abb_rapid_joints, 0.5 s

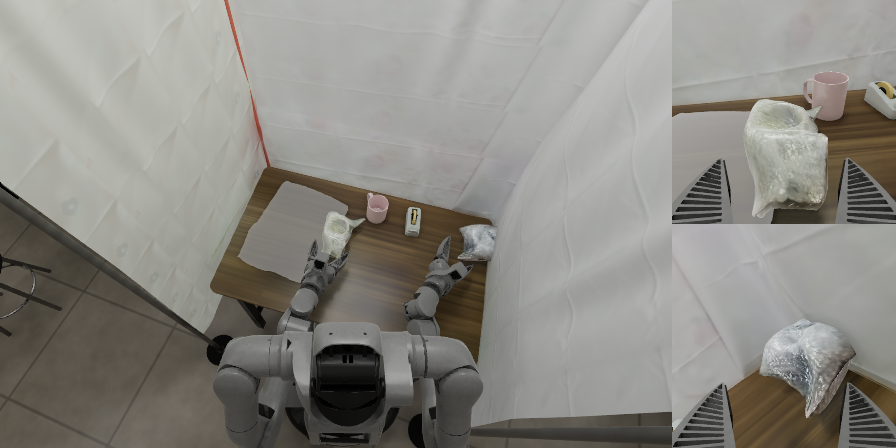R joints -108 -5 -2 -132 35 -1 -49, 433 -419 109, 73 -57 -38, -68 -62 -38, 119. L joints 107 4 21 -142 16 45 -5, 452 45 98, 84 -26 -48, -33 -94 -7, 119. Camera -136 22 1375, 48 0 -88, 1 -100 0
T_ROB_R: MoveAbsJ [-108.3,-5.5,-1.8,-131.9,35.3,-1.2,-49.5], vmax, fine, tool0;
T_ROB_R: g_MoveTo 118.6;
T_ROB_L: MoveAbsJ [106.5,4.1,21.3,-142.1,16.4,44.8,-5.1], vmax, fine, tool0;
T_ROB_L: g_MoveTo 118.8;

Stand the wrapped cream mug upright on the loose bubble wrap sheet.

T_ROB_R: g_MoveTo 119.8;
T_ROB_L: MoveAbsJ [103.5,3.0,20.5,-137.3,15.7,44.9,-5.6], vmax, fine, tool0;
